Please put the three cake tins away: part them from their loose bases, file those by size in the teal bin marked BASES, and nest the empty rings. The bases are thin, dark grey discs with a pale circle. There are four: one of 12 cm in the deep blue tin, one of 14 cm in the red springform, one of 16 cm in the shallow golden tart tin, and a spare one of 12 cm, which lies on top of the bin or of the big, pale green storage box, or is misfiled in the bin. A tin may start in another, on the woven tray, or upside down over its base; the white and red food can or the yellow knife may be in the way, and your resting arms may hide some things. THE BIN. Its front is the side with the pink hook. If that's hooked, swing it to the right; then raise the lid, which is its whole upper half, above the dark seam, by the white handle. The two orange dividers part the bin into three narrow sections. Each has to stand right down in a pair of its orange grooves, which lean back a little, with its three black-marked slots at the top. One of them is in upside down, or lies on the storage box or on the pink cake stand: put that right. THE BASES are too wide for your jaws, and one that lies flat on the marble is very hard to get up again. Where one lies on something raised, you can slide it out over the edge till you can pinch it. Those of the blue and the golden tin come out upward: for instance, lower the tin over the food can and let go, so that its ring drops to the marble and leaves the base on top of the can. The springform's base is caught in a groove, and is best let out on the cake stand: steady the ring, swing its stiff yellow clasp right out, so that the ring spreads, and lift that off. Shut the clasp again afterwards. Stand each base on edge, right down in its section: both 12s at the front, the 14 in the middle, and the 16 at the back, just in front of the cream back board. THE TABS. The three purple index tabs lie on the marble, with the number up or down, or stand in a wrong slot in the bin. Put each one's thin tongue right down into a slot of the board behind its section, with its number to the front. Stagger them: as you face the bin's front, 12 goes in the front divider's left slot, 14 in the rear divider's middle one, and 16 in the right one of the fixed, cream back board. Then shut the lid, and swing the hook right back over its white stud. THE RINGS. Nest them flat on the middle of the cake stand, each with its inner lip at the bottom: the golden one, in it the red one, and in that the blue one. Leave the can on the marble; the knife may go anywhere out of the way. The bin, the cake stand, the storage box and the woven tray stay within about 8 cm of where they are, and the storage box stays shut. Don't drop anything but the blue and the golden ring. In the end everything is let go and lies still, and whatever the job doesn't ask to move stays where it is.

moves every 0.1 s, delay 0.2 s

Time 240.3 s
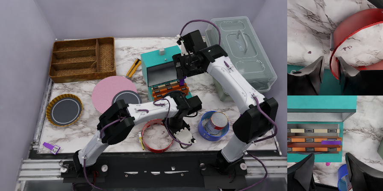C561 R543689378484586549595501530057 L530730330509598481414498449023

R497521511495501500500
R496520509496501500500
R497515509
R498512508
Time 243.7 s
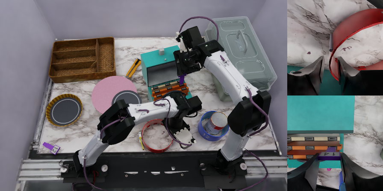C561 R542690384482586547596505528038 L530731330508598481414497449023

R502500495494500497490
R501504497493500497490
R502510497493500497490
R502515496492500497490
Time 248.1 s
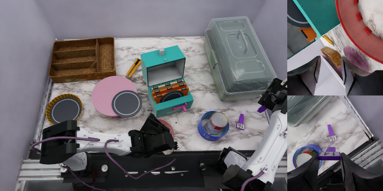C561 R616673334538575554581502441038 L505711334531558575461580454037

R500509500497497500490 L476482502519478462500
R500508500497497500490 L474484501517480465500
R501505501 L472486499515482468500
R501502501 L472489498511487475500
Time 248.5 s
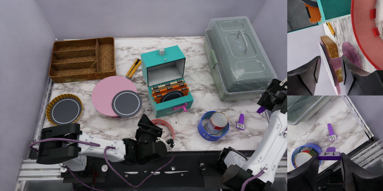C561 R616675334537576554582501443038 L499711334529536589490593465037

R501501501 L472492497507491482500
L479491498505494486500
L486490499504495488500
L492492499503496490500
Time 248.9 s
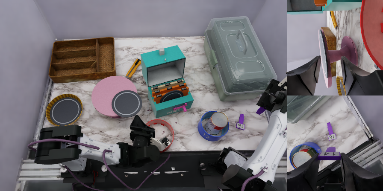C561 R616675334536576554583500444038 L492711333525525593506596472037

L493494499503496492500
L493495499503496492500
L493495499503497493500
L494495499502497494500
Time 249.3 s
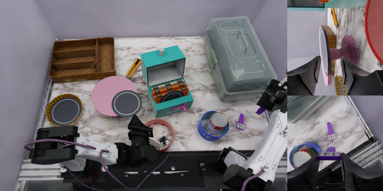C561 R616675334536577553583500444038 L491710333525524594510596473037

L497495499502498495500
L499496500501499496500
hold
hold
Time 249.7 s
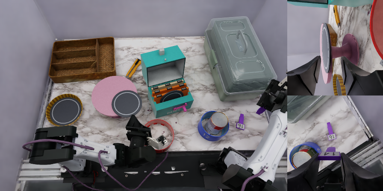C561 R616675334536577553583500444038 L490709333523520595516596476037

hold
hold
hold
L502500505
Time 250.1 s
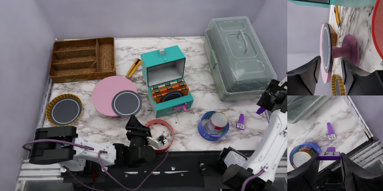C561 R616675334536576554583500444038 L489708333524519595518596476037

L503499511500501499500
L503500515
L502502518
L503504518499503501500
L504505517499504502500
L503508516499503504500
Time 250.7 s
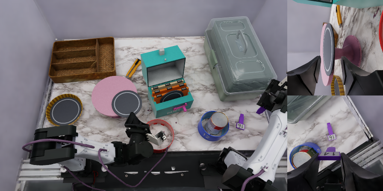C561 R616675334536576554583500444038 L489708337522518596521595477037

L502509515499503504500
L503508511499503504500
L504506507499503503500
L505504503499503502500
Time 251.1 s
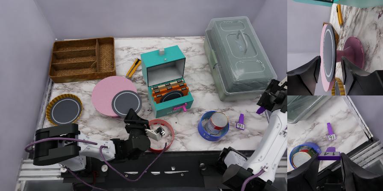C561 R616675334536576554583500444038 L487709341522518596520595478037

L505505502499503502500
L505505502498503503500
L504505502498502503500
L503505502499502503500
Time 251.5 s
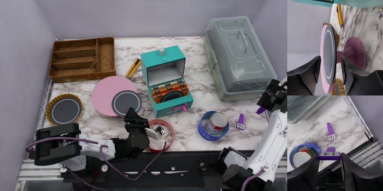C561 R616675334536576554583500444038 L488709342522518596520595477037

L502504502499501503500
L502502501
hold
L501498500
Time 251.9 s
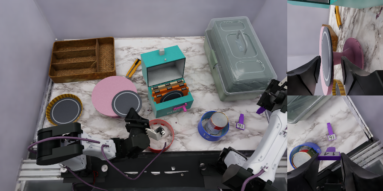C561 R616675334536576554583500444038 L488710342524520595517596476037

L501498500
L501498500
L501498500
L501497500
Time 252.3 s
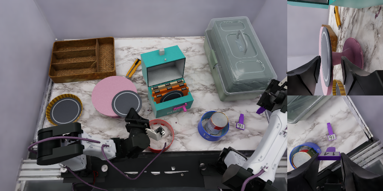C561 R616675334536576554583500444038 L488711343524520595516596476037

L501497500
L501497500
L501498500
hold
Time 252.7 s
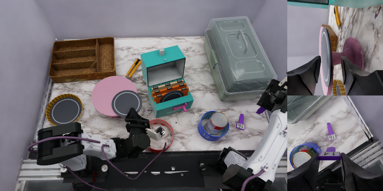C561 R616675334536576554583500444038 L488710343524520595516596476037

hold
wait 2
L499499501500499499462
L499499501500499499462
L499488502500499500474
